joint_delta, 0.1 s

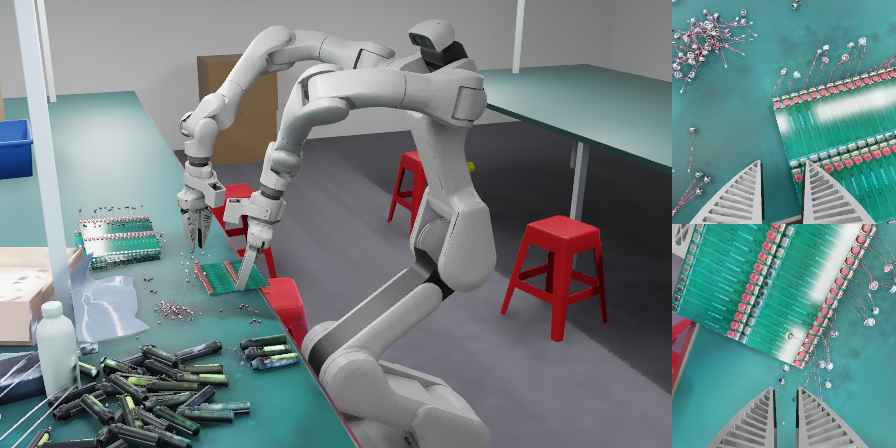R joints 42 -53 -139 -100 10 -16 58, 375 -328 60, 6 -11 -99, 90 43 1, 19. L joints -32 3 127 -104 -163 -4 51, 306 -104 35, 32 -9 -94, -27 -96 0, 38. Base. Camera 691 1630 830, -33 -88 -34, -94 35 0

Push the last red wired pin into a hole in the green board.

R495506497498494489495501 L500500500500500500500501 B500500500
